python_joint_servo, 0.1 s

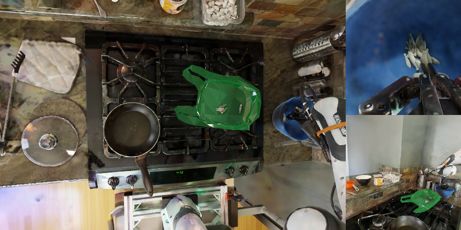R joints -40 31 -11 -100 8 130 -14, 431 -504 52, -1 0 -100, 65 76 -1, 6. Camera 452 209 770, -1 -21 -98, 0 -98 21
arm.servo_j([-0.697, 0.541, -0.187, -1.738, 0.135, 2.263, -0.248])
arm.gripper.move(0.006)

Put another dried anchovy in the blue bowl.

arm.servo_j([-0.710, 0.573, -0.178, -1.713, 0.151, 2.275, -0.261])
arm.gripper.move(0.020)
